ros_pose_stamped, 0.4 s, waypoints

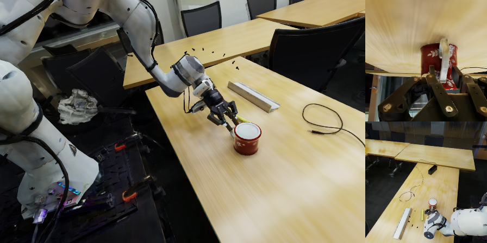R 576 -24 65, 11 -84 -53, 99 13 0, 34. Camera 272 -415 558, 20 72 -67, 90 -40 -17
pose: {position: {x: 0.5765, y: -0.0244, z: 0.0647}, orientation: {x: 0.575, y: 0.658, z: -0.321, w: 0.365}}
gripper: {position: 0.0342}

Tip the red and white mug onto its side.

pose: {position: {x: 0.5786, y: -0.0296, z: 0.0604}, orientation: {x: 0.576, y: 0.657, z: -0.320, w: 0.366}}
gripper: {position: 0.0340}
